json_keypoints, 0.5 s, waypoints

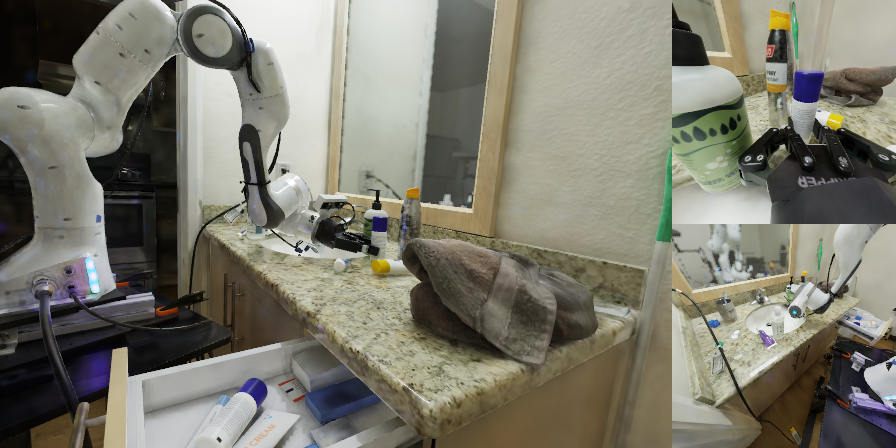R 502 -429 38, 14 -98 -16, -99 -15 2, 37. Camera -221 -821 208, 80 58 -14, 59 -80 6
{"arm": {"points": [484.8, -311.9, 56.5, 529.9, -425.0, 37.0, 473.9, -433.3, 38.1]}}

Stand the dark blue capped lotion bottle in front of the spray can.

{"arm": {"points": [483.0, -310.1, 56.4, 510.0, -425.4, 34.4, 490.1, -428.3, 34.7]}}
